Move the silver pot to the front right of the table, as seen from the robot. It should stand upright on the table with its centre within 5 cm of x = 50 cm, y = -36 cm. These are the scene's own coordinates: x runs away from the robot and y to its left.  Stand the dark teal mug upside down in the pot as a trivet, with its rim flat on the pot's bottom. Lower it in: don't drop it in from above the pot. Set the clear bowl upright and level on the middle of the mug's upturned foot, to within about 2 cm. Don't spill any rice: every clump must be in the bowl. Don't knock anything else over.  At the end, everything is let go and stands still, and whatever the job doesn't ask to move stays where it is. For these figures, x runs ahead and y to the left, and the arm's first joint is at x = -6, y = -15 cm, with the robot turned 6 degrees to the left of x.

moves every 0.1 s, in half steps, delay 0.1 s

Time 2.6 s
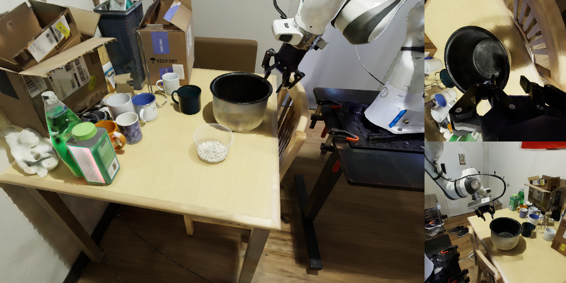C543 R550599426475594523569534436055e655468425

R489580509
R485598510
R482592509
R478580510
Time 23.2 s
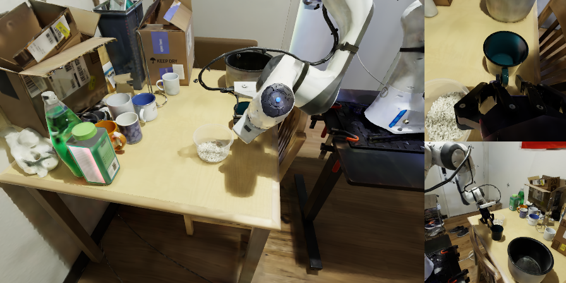C543 R534630413500574567600501498036e605496414

R493512497499502498464
R493512497499502498464
R493512497499502498467
R494512499499502498476
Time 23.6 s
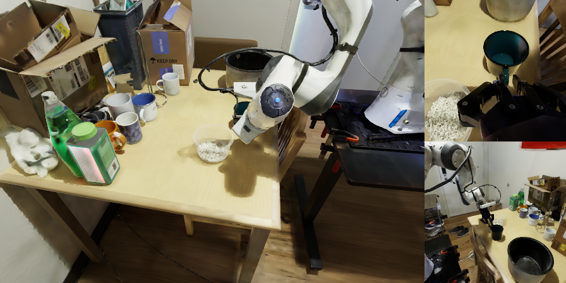C543 R533630413500574567600501498015e604496414

R499510498499502498485
R502508499499500496485
R500486507488498496486
R498464516475496498490
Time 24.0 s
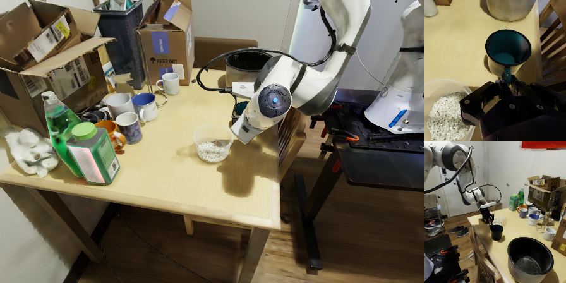C543 R533630413501575567600501498015e604496416

R495430529457492497490
R500394543444490498490
R506370556434486498490
R513360563432484499490
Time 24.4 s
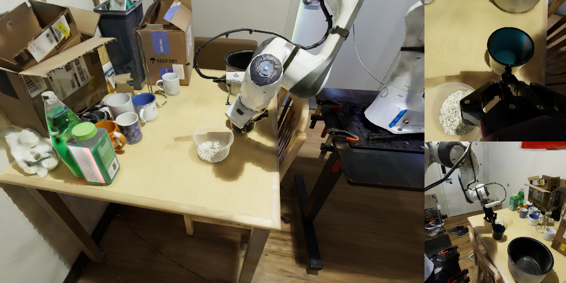C543 R528625416501589545600499500014e610490425

R520378571435482499490
R524402570435480499490
R522430567437478498490
R516450564434478498490
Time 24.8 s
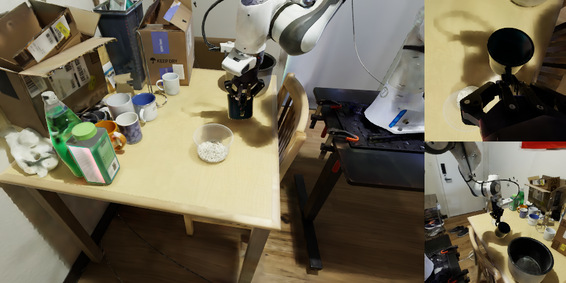C543 R527613426501599515600498506014e621481435

R507462562434478498490
R499468560434478498490
R491474556433478493490
R483478551430478491490
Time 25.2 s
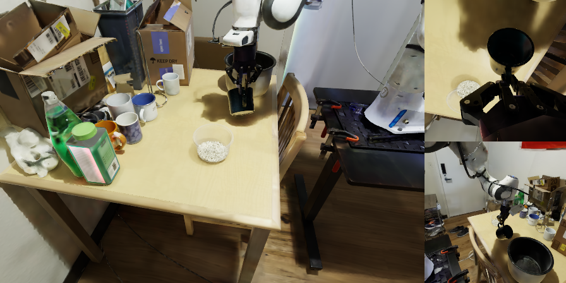C543 R529610440506598479599498516014e624482448

R475482542431480490490
R471484536432482492490
R470484524443484494490
R470480512452486496490
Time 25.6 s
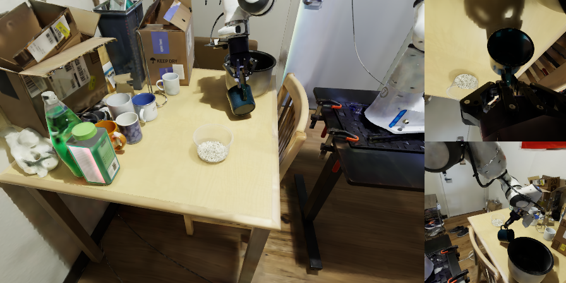C543 R529612450514587452597497524014e620491461

R473474496466488499490
R479468483477492501490
R485462477485494503490
R492458474489494502490
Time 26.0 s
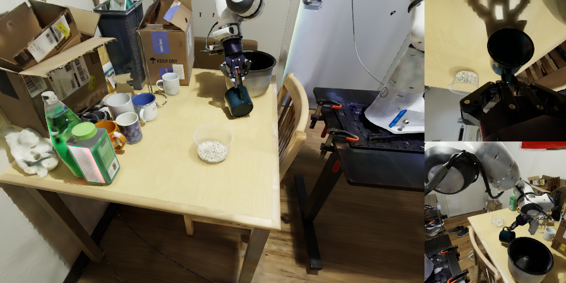C543 R526614453517580443597498526014e617499468

R496458476492494503490
R500460478494494502490
R501466483496496501490
R503476491
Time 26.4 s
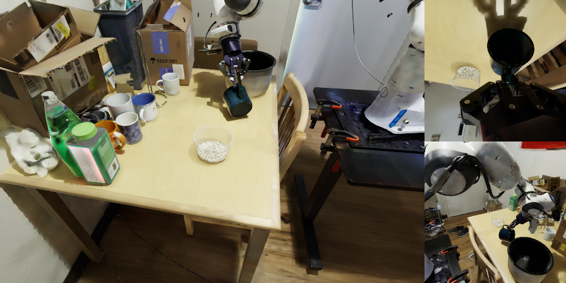C543 R525610450518578440596500528014e616499468

R505486497
R506496501
R507502503
R507506503
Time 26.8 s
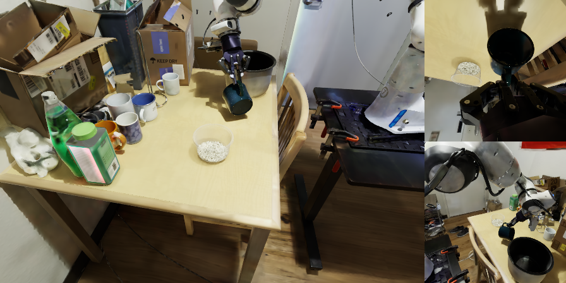C543 R525608449518578440596500529014e616498467

R507508503
R506506501
R503504501
hold
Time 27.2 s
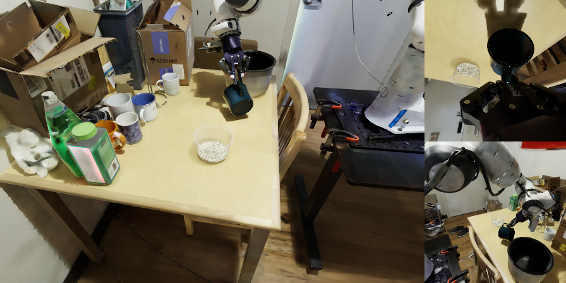C543 R525609450518578440596499529014e616498467

hold
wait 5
R500514500493502493490
R499526498486502485490
R498538501485502484490
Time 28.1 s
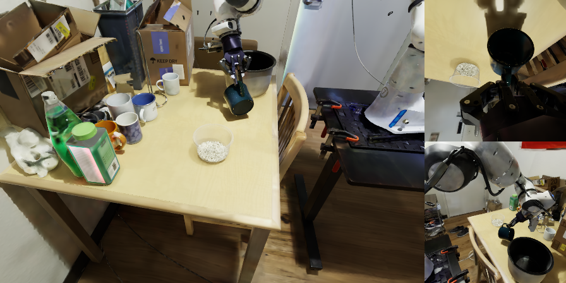C543 R526609450519578440596498529014e616499468

R491548504484502482490
R483550507487502487490
R481548508491502489490
R483534507493500493490
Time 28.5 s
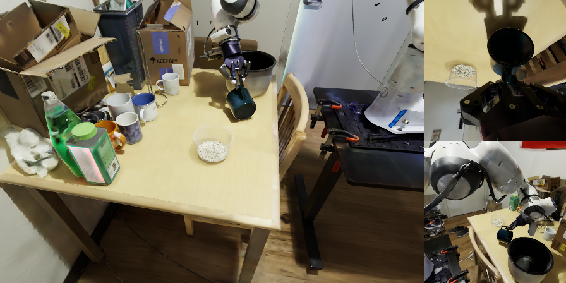C543 R527615450523573436596495528014e613504470

R487520506496500493490
R489518505
R491516504
R491518504499500496540
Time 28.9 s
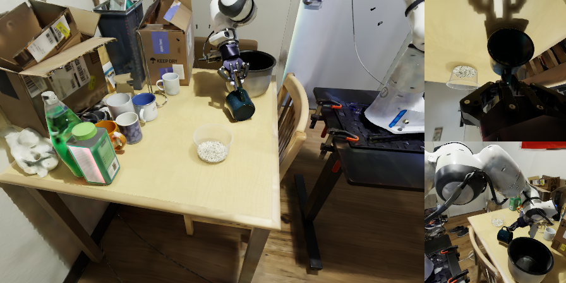C543 R526615450523572435596495528014e612507471

R492518503499500496540
R494498502512500500540
R498478501524498504532
R502458499544496509524
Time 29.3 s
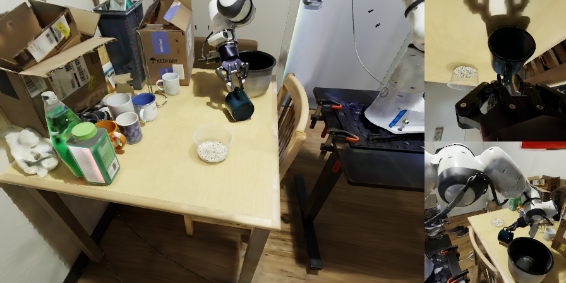C543 R525616450524572435596494528036e611507470

R507444496561496517516
R518452491576494522507
R533468488586492522500
R543484489592492524500
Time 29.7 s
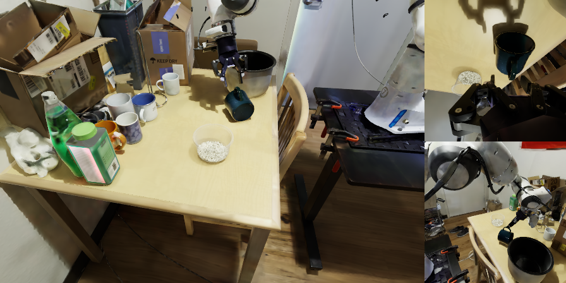C543 R521609449518590460596494528056e614495459

R548496493593494525500
R547500498590494527500
R545498499588494529500
R540496500586492530500
